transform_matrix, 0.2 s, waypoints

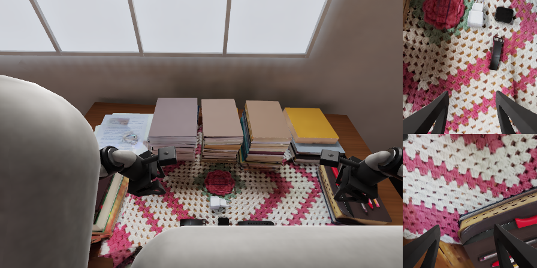R 342 -338 151, 9 15 -98, 87 -50 0, 57. L 351 172 170, 9 -48 -87, -99 -17 -1, 50. Base. Camera 61 61 672, 69 0 -72, 0 -100 0
right matrix: 0.488 0.868 0.086 0.342 0.855 -0.496 0.150 -0.338 0.173 0.000 -0.985 0.151; gripper: 0.057
left matrix: 0.142 -0.986 0.088 0.351 -0.859 -0.167 -0.484 0.172 0.492 -0.007 -0.871 0.170; gripper: 0.050
base: 0.000 0.000 0.000

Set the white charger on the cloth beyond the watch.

done
